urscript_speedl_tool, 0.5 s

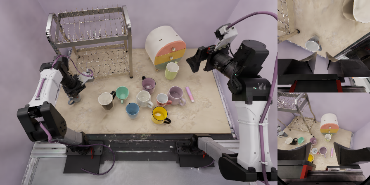R 250 437 416, -38 26 89, 92 1 39, 89. L -363 711 388, 9 98 16, 55 8 -83, 34. Camera 858, 0 87 49, 100 -1 0

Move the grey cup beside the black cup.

speedl(in_tool([0.000, 0.000, 0.000, 0.00, 0.00, 0.00]), a=5) # right
rq_move(0) # right
speedl(in_tool([-0.021, -0.017, 0.007, 0.04, 0.00, -0.08]), a=5) # left
rq_move(158) # left
